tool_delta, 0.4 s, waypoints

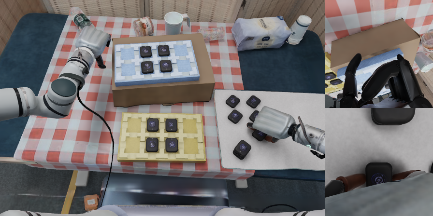R 358 708 312, 0 100 0, -72 0 70, 39, tips -5 90 127, -14 123 156, -17 76 90, -33 82 79, -47 83 64. L -186 582 543, 41 89 21, 9 -27 96, 74, tips 30 82 134, 44 144 144, 33 86 79, 49 84 69, 60 88 52. Camera 723, 2 87 50, 100 -2 0

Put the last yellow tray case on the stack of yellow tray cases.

R545506450500500500480t500500500 L500500500500500500499t500500500i500500500
